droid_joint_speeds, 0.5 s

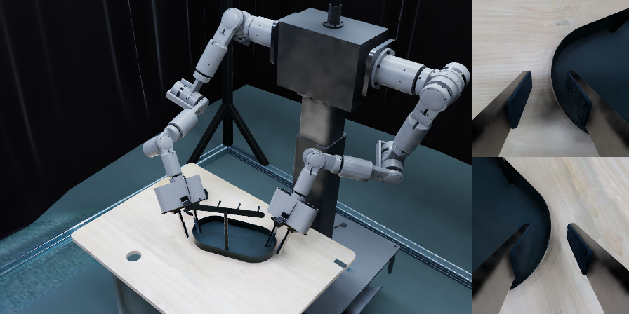R joints -58 79 70 -55 55 67 -70, 531 -144 45, 21 58 -79, 94 -34 -1, 37. L joints -80 -109 148 -91 46 79 -50, 405 111 44, 57 -4 -82, -7 -100 0, 38. Torso joints 156. Base. Camera 1442 862 1276, -62 -55 -56, -66 75 0

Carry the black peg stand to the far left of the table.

[0.05, 0.13, 0.02, 0.30, -0.04, -0.15, -0.13, 0.81, -0.16, 0.09, 0.02, 0.21, -0.16, -0.11, -0.18, 0.81, 0.000, 0.000, 0.000, 0.000]
